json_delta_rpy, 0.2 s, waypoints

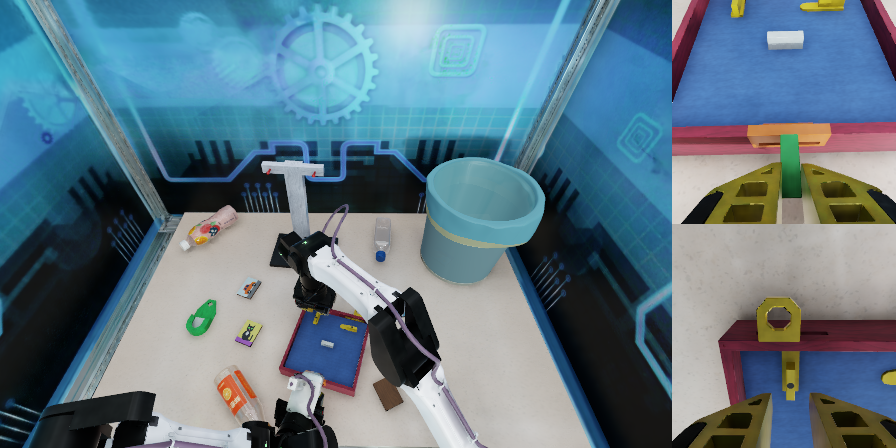R 366 6 69, 3 1 -100, -24 -97 -2, 19. L 180 6 37, 80 -20 -57, -25 -97 -1, 10. Camera -42 -63 807, 69 3 -72, 2 -100 -1

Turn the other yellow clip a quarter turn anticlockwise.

{"right": {"position": {"x": -4.3, "y": -0.4, "z": -5.3}, "rotation": {"roll": -0.9, "pitch": 1.3, "yaw": -0.4}, "grip": 0.21}, "left": {"position": {"x": 0.2, "y": -0.3, "z": 0.0}, "rotation": {"roll": 0.0, "pitch": -0.1, "yaw": 0.1}, "grip": 0.00}}
